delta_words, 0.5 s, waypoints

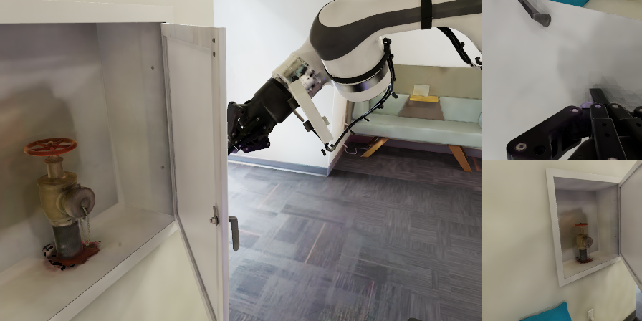R -34 235 670, -71 66 -24, -52 -72 -46, 1. Camera 706, 0 35 94, 100 0 0

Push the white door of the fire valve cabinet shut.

R left 176 up 18 near 30 tipaway 3 cw 3 tipleft 4 close 1
